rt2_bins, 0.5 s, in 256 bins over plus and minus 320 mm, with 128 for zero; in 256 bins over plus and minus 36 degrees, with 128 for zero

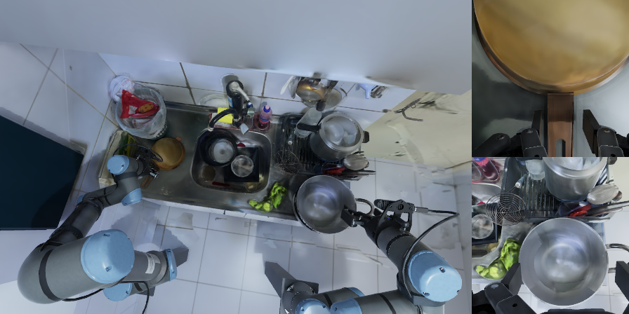R 373 -411 564, 49 2 -87, 4 -100 -1, 88. L 471 416 157, 18 -7 -98, -38 -93 0, 42. Camera 255 -40 1312, 29 4 -96, 15 -99 0

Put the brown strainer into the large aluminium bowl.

0 128 128 128 128 128 128 0 127 128 127 128 130 126 134
